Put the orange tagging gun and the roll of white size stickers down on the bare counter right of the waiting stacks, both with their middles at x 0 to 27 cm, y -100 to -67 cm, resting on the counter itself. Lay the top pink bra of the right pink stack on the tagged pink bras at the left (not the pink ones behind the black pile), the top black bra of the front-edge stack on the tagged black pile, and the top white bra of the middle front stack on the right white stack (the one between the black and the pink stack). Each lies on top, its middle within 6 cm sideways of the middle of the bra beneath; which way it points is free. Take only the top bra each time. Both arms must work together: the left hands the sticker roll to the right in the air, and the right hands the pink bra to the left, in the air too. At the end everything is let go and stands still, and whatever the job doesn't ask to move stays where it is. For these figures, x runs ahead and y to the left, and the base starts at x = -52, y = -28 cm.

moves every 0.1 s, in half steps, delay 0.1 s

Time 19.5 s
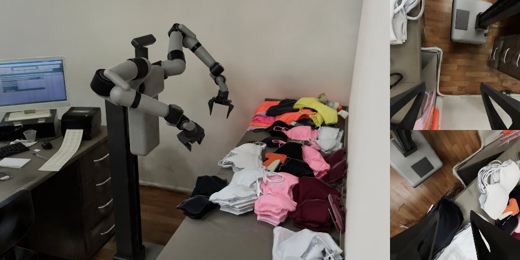C520 R499670656516586549577458549050e418586608 L532673772482597485404486525089e476564797

B519505498
B519505498
B519505498
B519505498
B519506498
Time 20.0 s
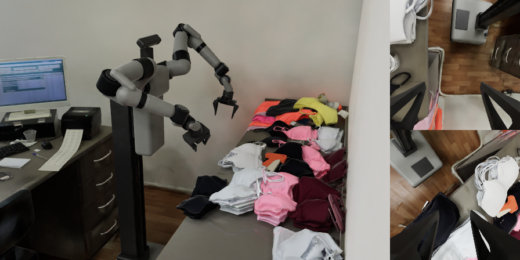C520 R506670655516586549577458548050e424586607 L539673771482597485404486526089e483564797

B519506498
B519506498
B520505498
B520505498
B520505498
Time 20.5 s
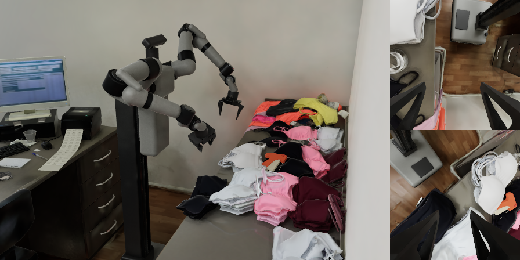C520 R511670654516586549577458548050e429586607 L545673770482597485404486526089e489564796

B519505498
B519506498
B519506498
B519506498
B519505498
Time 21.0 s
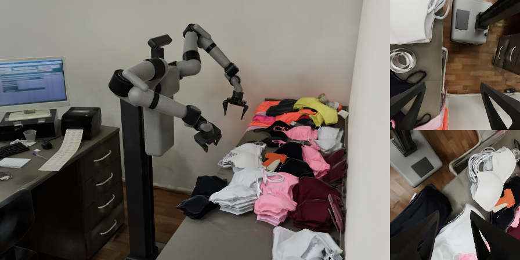C520 R517670653517586548577458547050e435586606 L551673769482597485405486527089e496564795

B519505498
B519505498
B519505498
B519506497
B519506498
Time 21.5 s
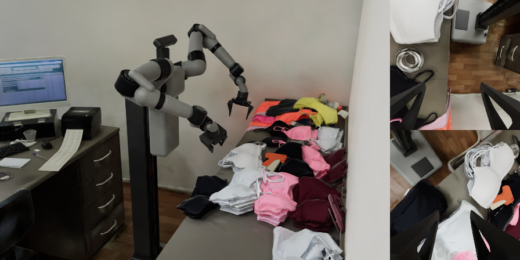C520 R523670652517586548578458547050e441586605 L558673767482597485405486527089e502564794

B519506498
B519505498
B519505498
B519505498
B519506498
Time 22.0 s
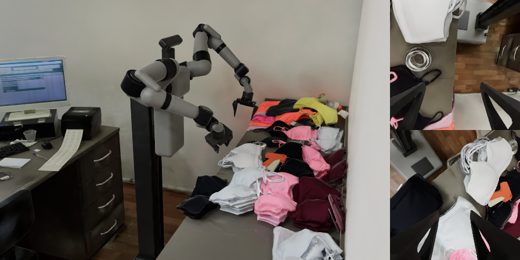C520 R529670651517586548578458547050e446586605 L564673766482597485405486528089e509564793

B519506498
B519506498
B520505498
B520505498
B520505498
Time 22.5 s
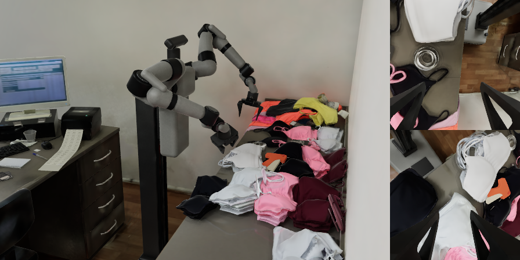C520 R535670649517586548578458546050e452586604 L570673765482597485405486528089e516564792

B519505498
B519506498
B519506498
B519506498
B519506498
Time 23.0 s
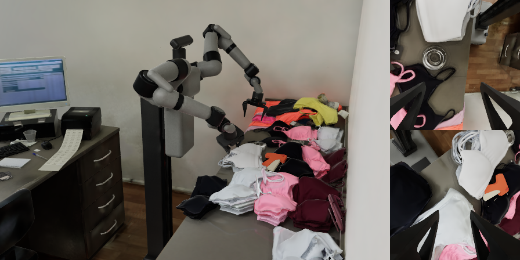C520 R541670648518586548578458546050e458586603 L577673763482597485405486528089e522564791

B519505498
B519505498
B519505498
B519505498
B519506498
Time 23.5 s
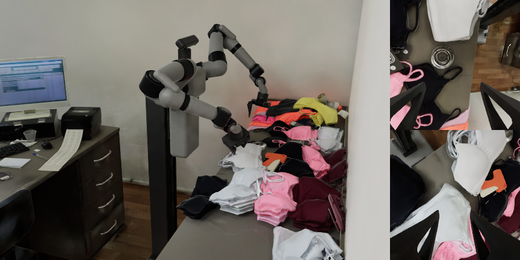C520 R547670647518586548579458545050e463586603 L584673762482597485405486529089e529564790

B514504498
B510503499
B505502499
hold
hold
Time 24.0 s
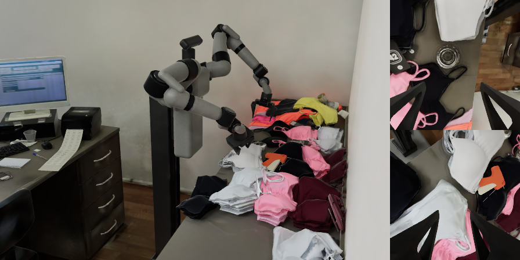C520 R550670646518586548579458545050e468588602 L587673761482597485405486529089e532564789

hold
R520496522496494500500 L499506498497500499500
R537492544490488497500 L498514494495500498500
R561488577485480495500 L497522493490500496500
R573484596483474494500 L499528492490500496500
R581488612480470493500 L498534490490500496500
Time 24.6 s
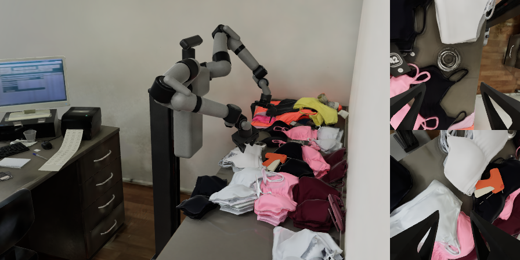C520 R560669659513591540572464559050e481596601 L586677760483597480405490530089e534566790

R583492617480470493500 L499534487489502494500
R584508617480470493500e643568529 L497536488489500494500
R580520614478470494500e644562548 L497536488488500492500
R567534613478470494500 L497534488487500494500
R560540612480472493500 L496530491490502496500
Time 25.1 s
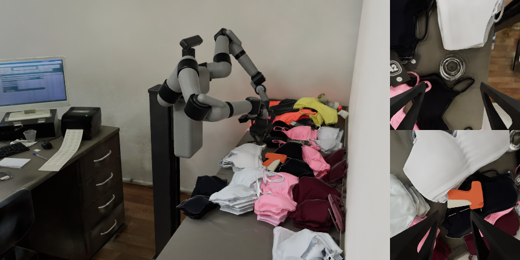C520 R578674682510596526555473579050e506610606 L585684757487595472405496531089e536571792

R545540590485478495500 L501524491491502495500
R536532574488482496500 L498522490491500495500e503522512
R517516543493490499500 L499514496495500498500
R503508518 L502504495
R498498507 L514492497
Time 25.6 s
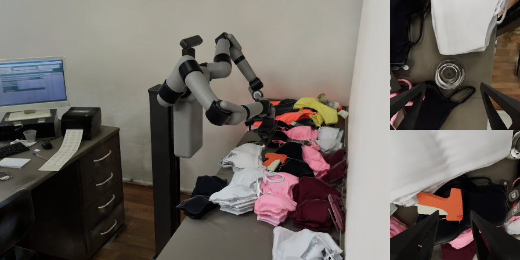C520 R585680696509598519545479587050e523618618 L584690756488594468405498531089e537575793

L510494498
L508496499
L506496500
L504496500
L504496499
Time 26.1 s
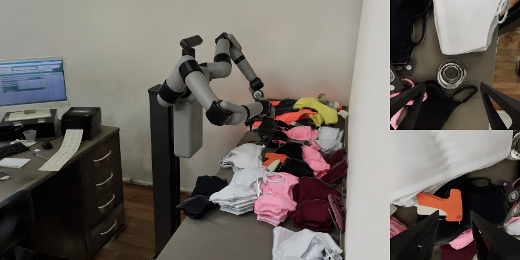C520 R585681696509598518545480587050e523618618 L584689756488594467405499532089e537575794

L504496499
hold
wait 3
R504522509 L501526497
R506548515502498499500 L505556496
R505566517 L500568496
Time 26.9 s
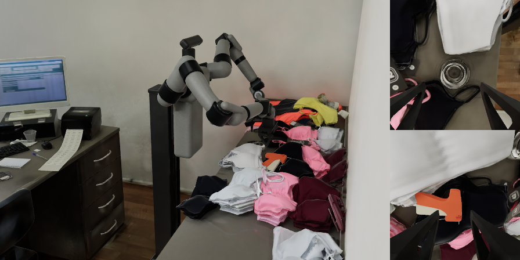C520 R586685697509598518545480587050e523620619 L587693756490594467406501533089e538578794

R505562517503496501500 L492564497
R507548519 L497550497
R505538517 L498548501
R503538514 L494548502
R503540512 L494548502
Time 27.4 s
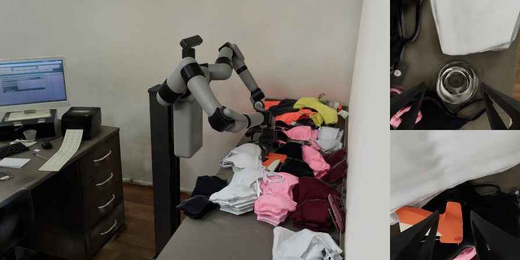C520 R587698700509598518543480588050e525626624 L587706755489594467405501533089e542589797

R501524508503500501462 L494530500501498502472
R498506507503500501462 L496512500500498500472
R501496504502500499475 L499502503500498500484
R501496504502500499478 L497500503503498501491
R503496503502500499478 L495500504503500501491
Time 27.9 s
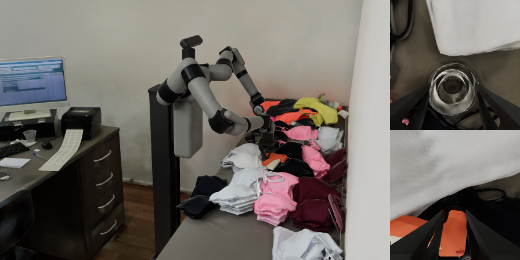C520 R587701701508598518543480588035e526629625 L587710755490594467405501532070e543594797

R503496503502500499478 L495500504501500502491
R501496504 L496500500
R501498504 L496500500
L496500500
hold
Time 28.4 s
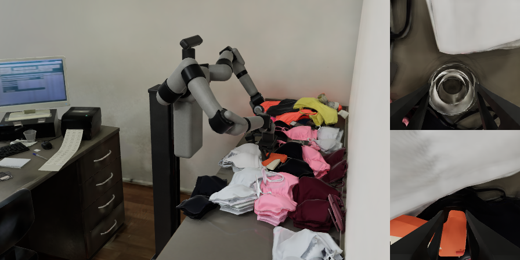C520 R587701701508598518543480588034e526628625 L586710755490594467405501532071e543593797

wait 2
R500468496 L498476501
R502438493 L500456500
R500414483 L500436500
R502412467 L504428500
R487424441494510502490 L500426496
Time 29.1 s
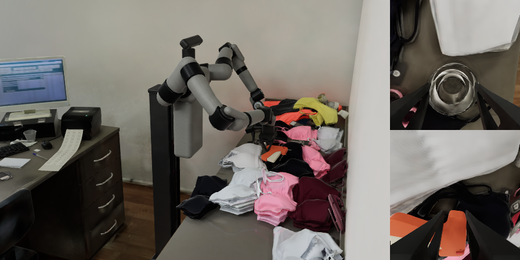C520 R587688701509597521542478588034e523622621 L586701754490594467405501532071e541586796

R476428423495518504490 L499428492
R462436393495526504490 L495426476496496510490
R455442371493530505490 L493424466488494520490
R447452362492532507490 L494420447484494526490
R447456362494534507490 L497416432481492529490
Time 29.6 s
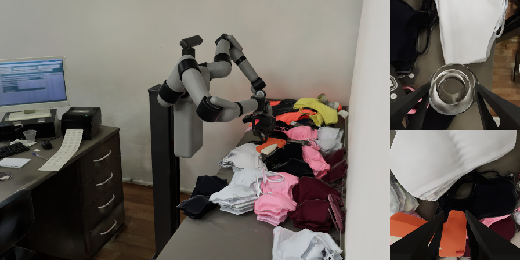C520 R577671675509598517560481577034e506607607 L584682746477588459405489528070e537576794

R443464361494532507490 L496414424480490532490
R443470361495532504490 L493418423480490532490
R440480360495532504490 L488422416480492532490
R437486364496532506490 L487424413478492532490
R435494364496532506490 L482432406478492532490
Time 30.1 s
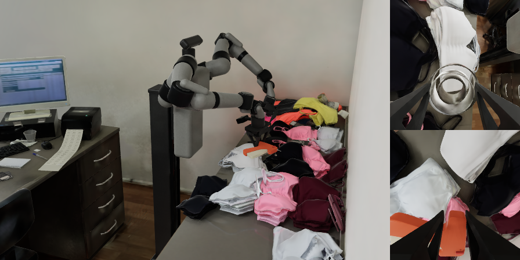C520 R564667646509599513578485561034e483592601 L582665729461573444408468523070e538577795

R436496366496530506490 L481438402478492532490
R434498367496530506490 L477446397477494535490
R435500364496532506490 L475452398476492537490
R433500363496532506490 L471458395476492537490
R432500368498532505490 L473462394477492535490
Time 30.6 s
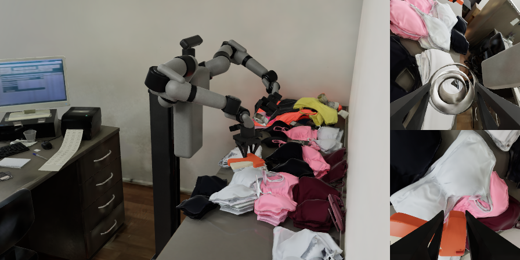C520 R549667612508599508592489538034e465580605 L575653703446543427422443524070e545592795

R431502368498532507490 L476468391478492530490
R431504368498532507490 L476472391478492532490
R431510370496532506490 L476476396479490534490e539572469
R433516374496532506490 L473478394479490534490e536572462
R431534381498530507490 L475476394480490532490
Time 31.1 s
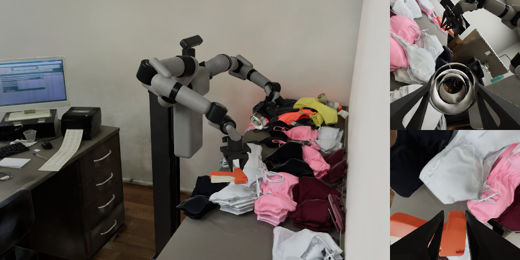C520 R535669583506600505599493516034e460578607 L569648680445515418437428529070e553609790

R433546385500530506490 L477468393478492530490
R433566395500532506490 L469478396480492536490
R439578406500530506490 L469482396480492536490
R446584418500526506490 L471478395479492534490
R447582422500526506490 L473474394479492534490
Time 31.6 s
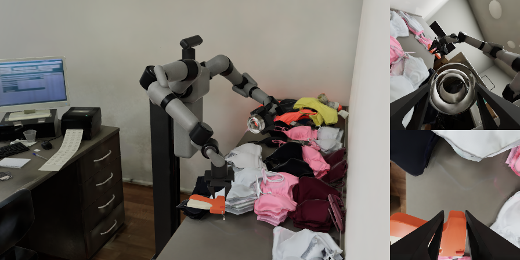C520 R519684556503600502599497489034e464585603 L564642654452486413454420538070e559630777

R459572441500522504490 L473478405480492532490
R469566459500516504490 L476478413483492528490
R482554477500508504490 L482484432488494524490
R487546484 L484484444488496520490e483554446
R492542490 L492490469494498511490e487534468
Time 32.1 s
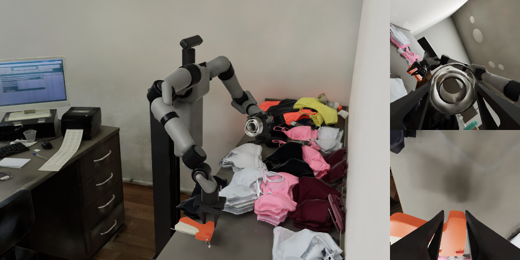C520 R513701545501600501597499477034e470597599 L558638634463463415472417548070e558646763

R493544492 L497496486
R492546497 L504500499
R493546499 L504502500
R493528499501500502519 L504500500
R496508500500500500519 L504500499
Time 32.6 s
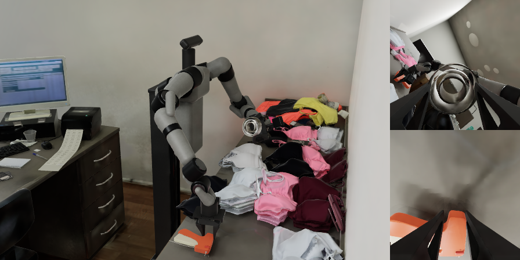C520 R512710545501600502597500477035e473604598 L558637633464462415473417549070e556650760

R495496498500500500516
R494494496
R494496496
R493496494
R495496498
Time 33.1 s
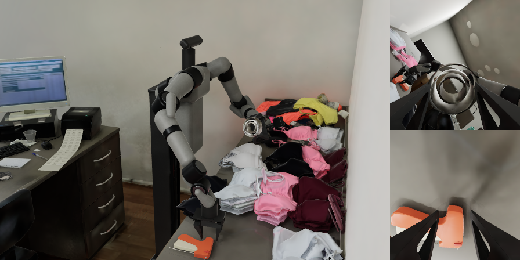C520 R513710544502600501597499477050e473605598 L558638633464462414473417548070e557650760

R496498500
hold
hold
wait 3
R500472500
R500444500
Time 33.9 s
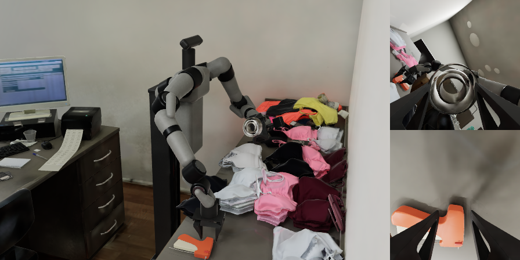C520 R512709545500600502597500478050e473602598 L558638633464462414473417548070e557650760

R504418500
R510408503
R516402517508500488505
R520398529520502479505
R523388541528502472508
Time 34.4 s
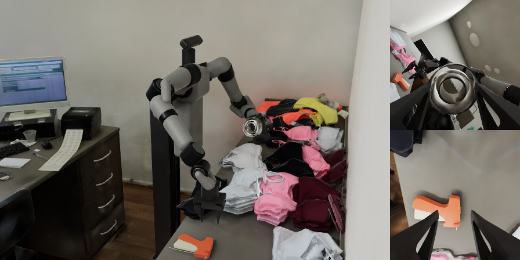C520 R514689549507599509597495478054e467591600 L558638633464462414473417548070e557650760

R526382550531500470506
R529380557532500468508
R530382559532500468506
R532392569533500470509
R537396576534500467507
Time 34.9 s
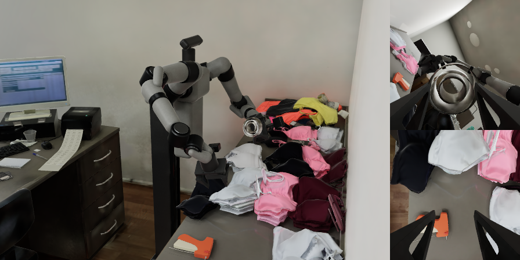C520 R521661564532587537594476474065e461582604 L558638633464462414473417548070e557650760

R542408589536500466509
R541416593536500466506
R546430604536500466509
R549438607534500467506
R553450610533502465509
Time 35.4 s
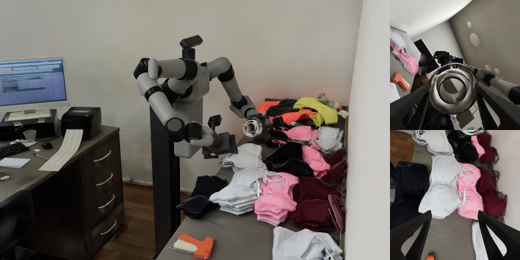C520 R532644589552560561585461465078e456576609 L558638633464462414473417548070e557650760

R555454612533502465506
R551462607533502470508
R551462600531502470505
R541468583525502475506
R533478573520498481500
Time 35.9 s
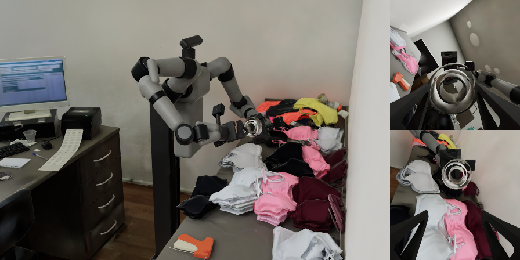C520 R543636614564528572574452453087e455576610 L558638633464462414473417548070e557650760

R519484538511500489500
R510490513504500494500
R504492500
R504494499
R504494500
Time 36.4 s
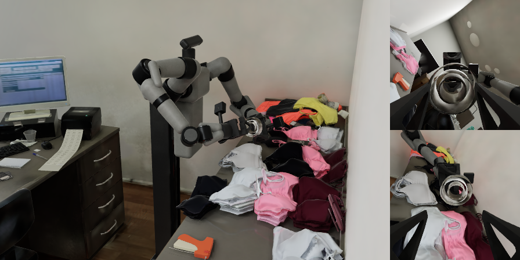C520 R545635619564522574572450452089e456578609 L558638633464462414473417548070e557650760

R504494500
R503494501
R502496499
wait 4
R516502517
R530508538
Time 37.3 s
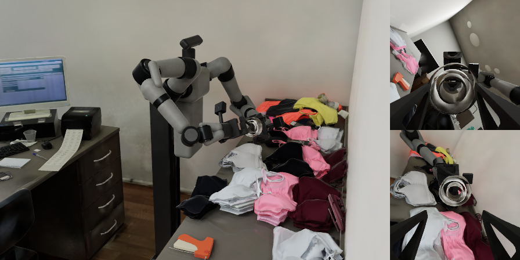C520 R546635619565521573571450451089e456578609 L558638633464462414473417548070e557650760

R538512552
R537510550
R531508539
R525506535
R523508530
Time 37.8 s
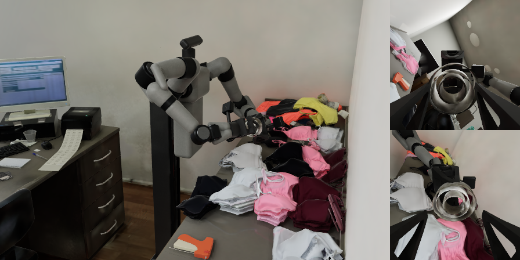C520 R555637629565521573571450451089e459580607 L558638633464462414473417548070e557650760

R523506532
R523506532
R523506532
R514504520500500500468
R506500510500500500468
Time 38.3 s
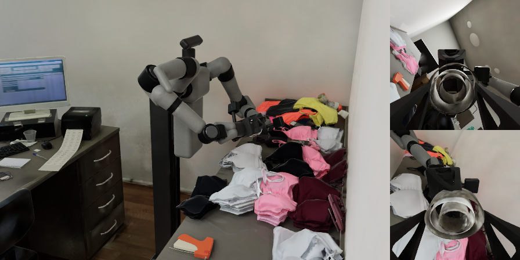C520 R560639636565520573571450451077e461582605 L558638633464462414473417548070e557650760

R501500502498500501480
R499500503498498501487
R499500503498498501487
R499500503498498501487
hold
hold
hold
hold
L500496500
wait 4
L501498502500500500521
L500498500500500500521
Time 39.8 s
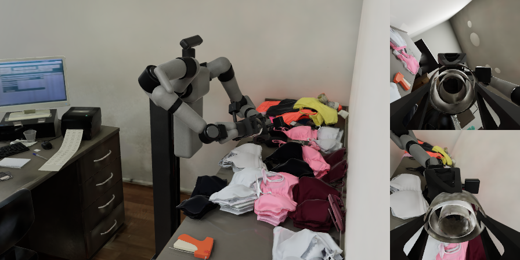C520 R560640636565521573571450451071e461583605 L559638633464463414472417548075e557649760

L500498500500500500516
R502494495
R502494495
R502494495
R503496497
R501496497 L507508519
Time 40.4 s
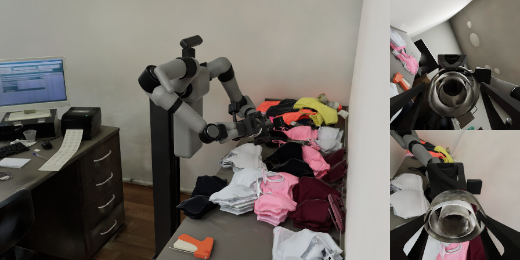C520 R560640637564521574572450452071e461582605 L559638633464462414473417548089e556649761

R501496497 L515514537
R484492476 L524522555
R468488457 L524524559
R454496432497504508490 L520522556
R453506420494508513490 L518518551
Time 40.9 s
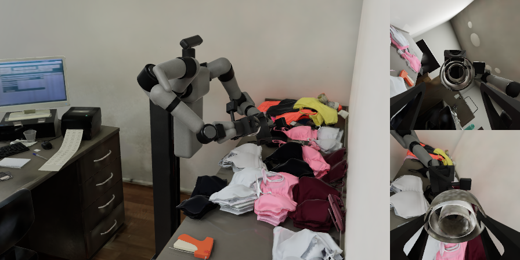C520 R556638630565521573572451451071e459580607 L564643644465463414472416547089e556646767

R455518404491518525490 L508508531
R458532390488526539490 L501502513
R458540377486532546490 L495496504
R460536372484532547490 L494494502
R462536371484532547490 L496494501
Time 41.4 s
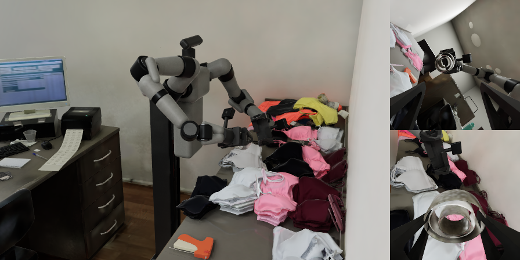C520 R546646604568548556573470438071e453574611 L566645648465464414472416547089e555644771

R462534373484532545490 L498496501
R462540377485532545490
R463544381486532546490
R467556390487532548490
R474566403487528548490
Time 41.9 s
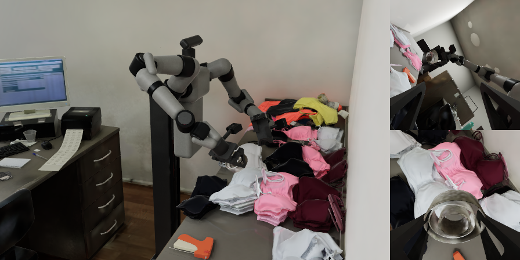C520 R537658570553581526557489419071e456575610 L565645648465464414472416547089e555644771

R480584411489528548490
R482594412489530548490
R488606421489530548490
R496612431489528548490
R500608442492526544490
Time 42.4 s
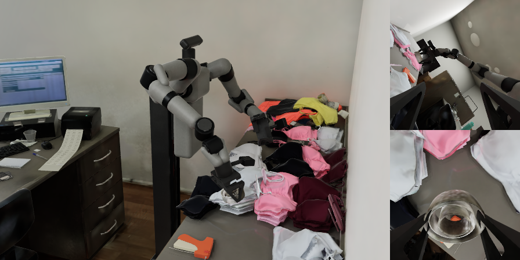C520 R533679549523597506537497407071e466586603 L565645648465464414472416547089e555644771

R502602452492524540490
R500584468495518530490e556588480
R502568484498512522490e543574489
R494560496501506513490
R488556496501502508490
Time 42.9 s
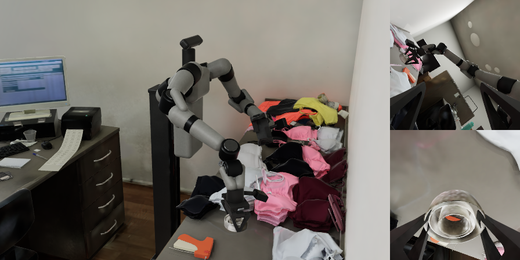C520 R533699541500600500523500403071e480604598 L565645648465463414472416547089e555644771

R493548494
R499540492
R499542498
R497546497
R495530498500500500520
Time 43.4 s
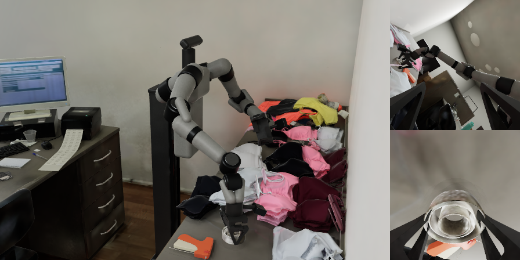C520 R533709540500600500523501403073e484611598 L565645648465463414472416547089e555644771

R497512497500500500520
R499500496498500501516
R500496496
hold
hold
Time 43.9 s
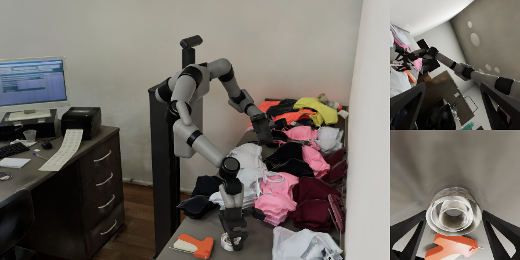C520 R533710540500600500523500403089e484613598 L565645648465463414472416547089e555644771

hold
hold
hold
R499498496
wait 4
R500470500
R500442500
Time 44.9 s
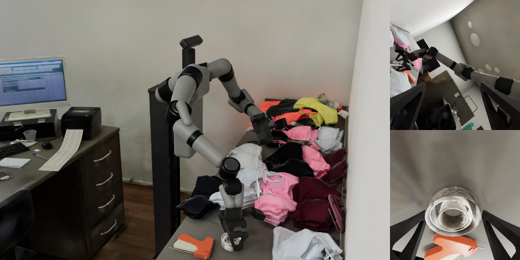C520 R533709540499600500523500403089e484611598 L565645648465463414472416547089e555644771

R507418506
R503410507
R505422517507516486496
R508436525513532473500
R505440524513542467490
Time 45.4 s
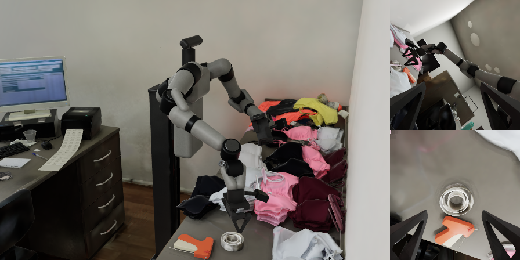C520 R536692543510599503514502401086e478600598 L565645648465463414472416547089e555644771

R508438527512542465493
R517442536512542465490
R519450542513544467493
R524466549515542466490
R531472546513542463494
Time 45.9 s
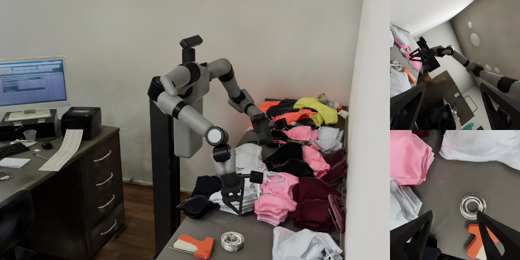C520 R543679554544589503475516405068e468589600 L565645648465463414472416547089e555644771

R531482546511542463490
R529488546514544464493
R534494547515542466490
R535498544513540467494
R530500542510532472493
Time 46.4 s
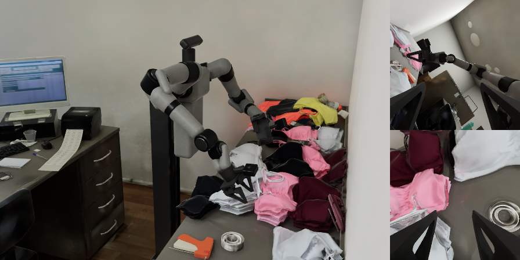C520 R552677564569572491451537421053e463585603 L565645648465463414472416547089e555644771

R521504537509526479500
R507504519504514490500
R501502508503504497500
hold
hold
